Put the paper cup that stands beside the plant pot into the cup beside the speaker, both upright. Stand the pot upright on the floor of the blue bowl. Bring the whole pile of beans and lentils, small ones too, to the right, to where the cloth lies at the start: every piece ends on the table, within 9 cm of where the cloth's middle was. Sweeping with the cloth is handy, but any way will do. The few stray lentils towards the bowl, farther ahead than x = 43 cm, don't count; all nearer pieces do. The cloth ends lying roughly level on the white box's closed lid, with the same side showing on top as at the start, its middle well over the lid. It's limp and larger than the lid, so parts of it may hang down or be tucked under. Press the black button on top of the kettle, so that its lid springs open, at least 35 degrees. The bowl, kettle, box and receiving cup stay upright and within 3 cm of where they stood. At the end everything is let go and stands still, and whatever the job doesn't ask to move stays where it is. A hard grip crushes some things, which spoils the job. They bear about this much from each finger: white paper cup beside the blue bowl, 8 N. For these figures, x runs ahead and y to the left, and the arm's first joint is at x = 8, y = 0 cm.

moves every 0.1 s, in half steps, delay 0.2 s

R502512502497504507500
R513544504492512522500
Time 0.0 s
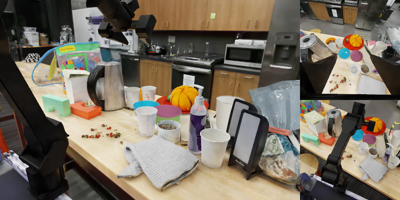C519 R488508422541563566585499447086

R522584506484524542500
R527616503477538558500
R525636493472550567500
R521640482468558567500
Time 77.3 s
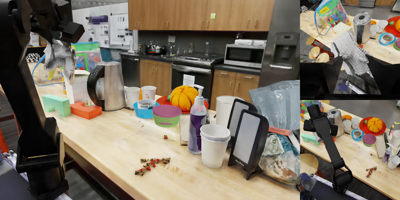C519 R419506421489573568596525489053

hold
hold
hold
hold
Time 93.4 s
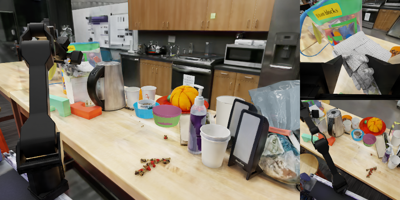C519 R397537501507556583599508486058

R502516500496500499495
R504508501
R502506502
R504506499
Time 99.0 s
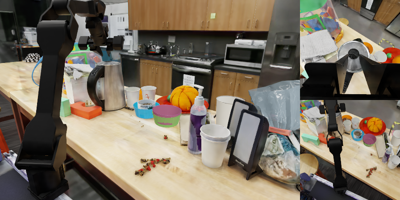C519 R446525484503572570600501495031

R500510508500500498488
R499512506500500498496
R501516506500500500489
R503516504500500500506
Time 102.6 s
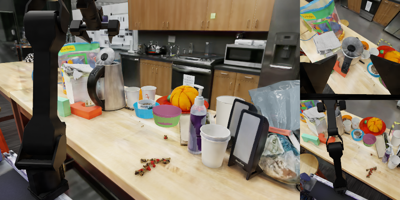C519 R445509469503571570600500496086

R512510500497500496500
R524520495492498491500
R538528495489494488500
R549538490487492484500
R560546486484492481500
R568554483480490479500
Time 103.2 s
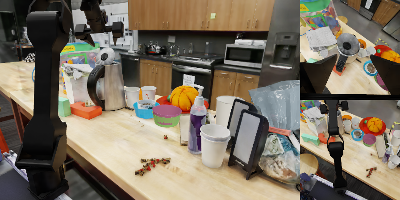C519 R453514468507575566600492499086

R575560477477486478500
R580566470475484478500
R584570461473482479500
R585570455472480481500
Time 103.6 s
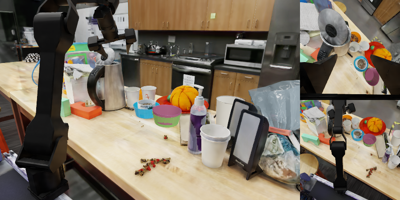C519 R465524464511582557598480509086

R585572447470478483500
R584574441469478486500
R579574434469476488500
R575572426469474490500
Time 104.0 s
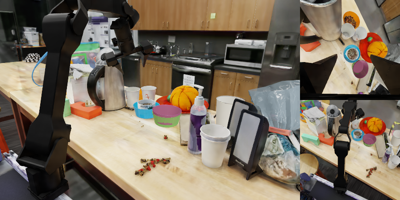C519 R485539453515590540591471530086

R568570422470472494500
R562566421471472496500
R555564418473472499500
R547562418474474503500
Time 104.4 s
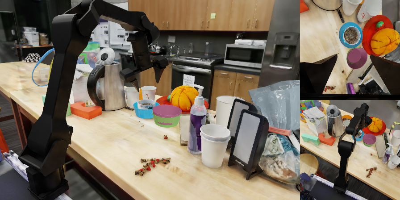C519 R500552438514596524582475552086

R539556419476474505500
R532552423479476506500
R526546426483478507500
R520542433485480509500
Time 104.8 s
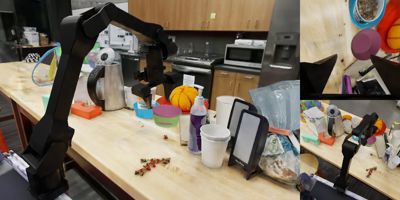C519 R508563422507599511571487569086

R515534440487480509500
R509528449489484508500
R506522458491488506500
R503518471495490505500
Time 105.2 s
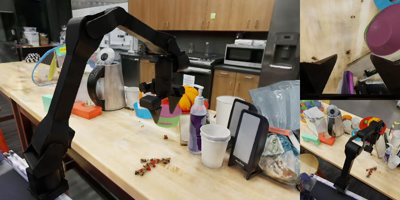C519 R512570410501600503562497579086

R501512484496494503500
R501504494
hold
hold
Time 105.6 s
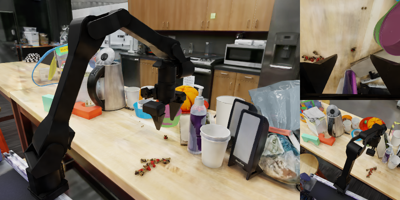C519 R513572406498600500558501581086

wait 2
R500508500500500500494
R498516500500500500494
R500520502500500500488
R500520502500500500488
R500520502500500500488
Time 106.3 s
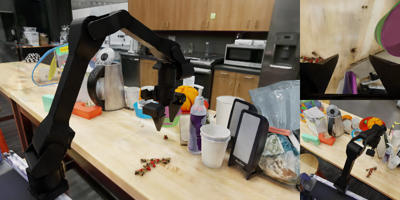C519 R512575406499600500558501581072

R500518500500500500488
R502518500500500500488
R500520500500500502488
R500518500500500500494
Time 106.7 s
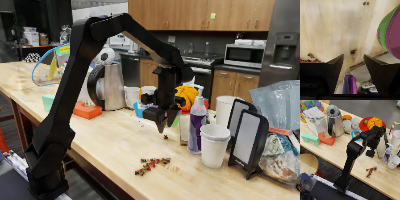C519 R513578406499600500558501581052

R500516500500500500495
R500514500500500500489
R500514500500500500495
R500516500500500500505
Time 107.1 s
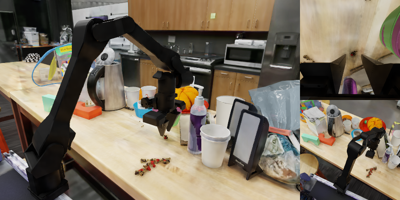C519 R513582406499600500558501581028

R500516500
R500514500
R500514500
R496508491
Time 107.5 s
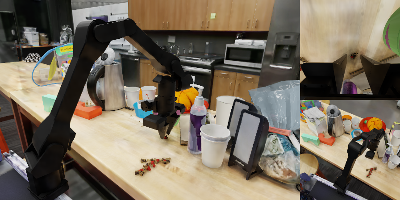C519 R513585406499600500558501581034

R488504480500498500500
R487500476500496500500
R487500474
R487500474500496500500
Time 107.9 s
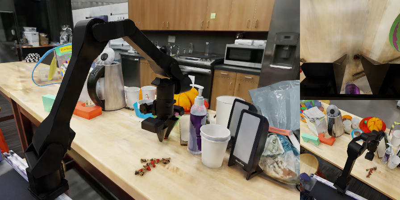C519 R511586403498600500558501582034

R487500474
R485500476500496500500
R487500476
R487500476500496500500
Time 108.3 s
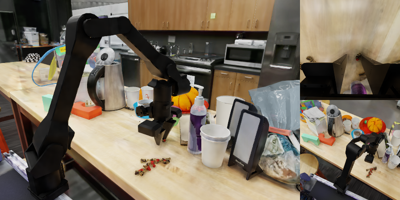C519 R509586399498600500556501583034

R487500476
R487500476
R487500476500496500500
R487502474
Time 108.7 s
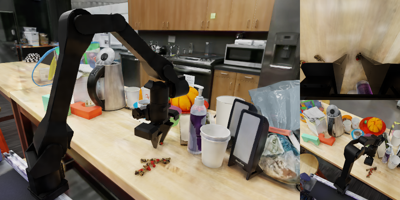C519 R506586394498600500554501584034

R487502474
R487500476500498500500
R485500476
R487500476500496500500
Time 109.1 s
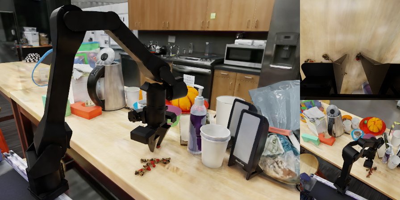C519 R503586389498600500553501585034

R487500476
R487500476500496500500
R487500474
R496494491
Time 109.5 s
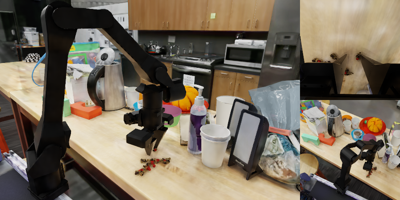C519 R500586384498600500551501586034

R501488506
R504476509
R503472504
R502470500
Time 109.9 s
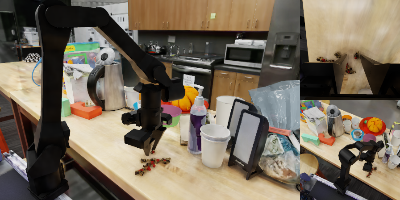C519 R500584383498600500550501587034

R500470502
R500478502
R500478502502498500540
R498476500500498500540
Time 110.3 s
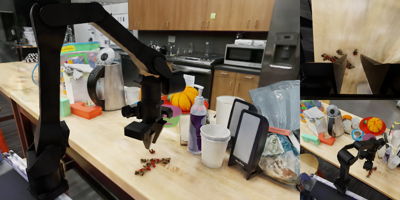C519 R500578384498600500550501587034

R496470503500500500538
R494470503500500500516
R496470501
R498472500
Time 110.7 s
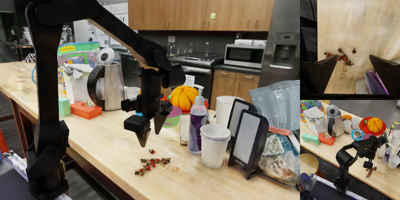C519 R500573384498600500550501587086

R498470502
R498470502
R496470501
R496470501
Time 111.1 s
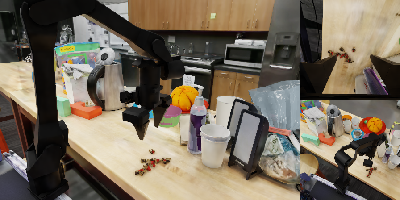C519 R499567384498600500549501587086

R496468503
R499470504
R498482502
R500494500
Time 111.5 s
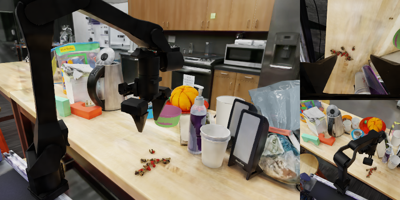C519 R498561385498600500549501587086

hold
hold
hold
hold
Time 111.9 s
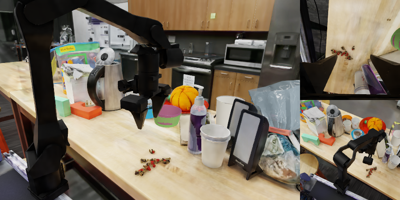C519 R498560385498600500549501587086

hold
hold
hold
hold
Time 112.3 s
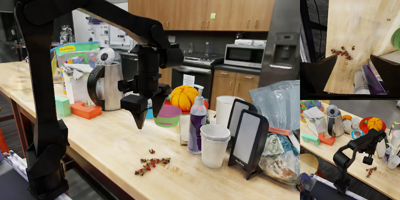C519 R498560385498600500549501587086

hold
hold
hold
hold
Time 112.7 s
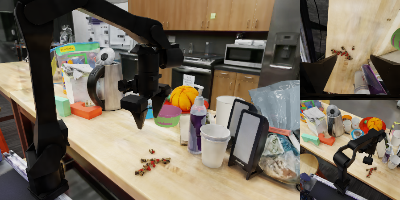C519 R498560385498600500549501587086

done
